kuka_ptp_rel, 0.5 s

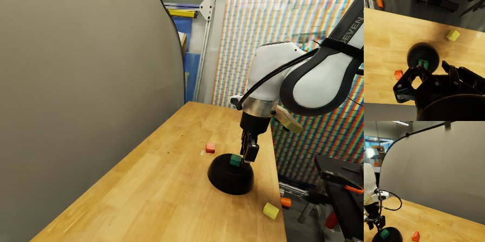R joints -1 19 -1 -144 1 163 -17, 463 -16 114, 1 1 -100, -23 97 1, 56. Camera 459 462 463, 40 -80 -45, -89 -46 3

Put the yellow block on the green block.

PTP_REL {A1 -1.25, A2 -0.64, A3 3.54, A4 -5.45, A5 -4.25, A6 4.87, A7 -14.85}
GRIP(56.4)
